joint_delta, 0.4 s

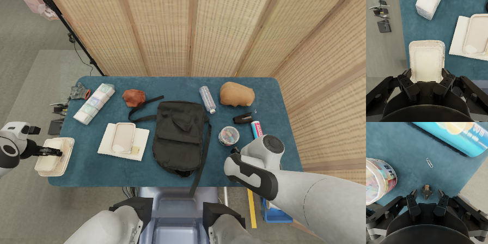R joints 1 0 -10 -165 0 160 4, 319 -299 39, -10 2 -100, -84 -54 7, 60. L joints 50 -10 0 -149 2 140 -1, 275 585 170, -1 3 -100, 7 -100 -3, 85. Camera 224 -11 835, 36 2 -93, 8 -100 1

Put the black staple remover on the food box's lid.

R504502499501501501500496
